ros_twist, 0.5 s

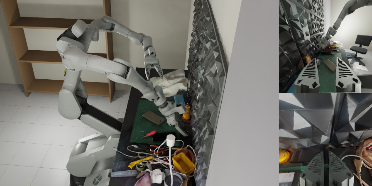R 661 -195 37, 58 -5 -81, -9 -100 0, 17. L 449 138 218, 24 -91 -35, -97 -26 0, 85. Camera 525 -1549 1244, -9 82 -56, 99 11 0

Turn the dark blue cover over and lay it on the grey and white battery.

right_twist: {linear: {x: 0.014, y: -0.002, z: -0.034}, angular: {x: 0.00, y: 0.00, z: 0.00}}
right_gripper: {position: 0.017}
left_twist: {linear: {x: 0.000, y: 0.000, z: 0.000}, angular: {x: 0.00, y: 0.00, z: 0.00}}
left_gripper: {position: 0.086}
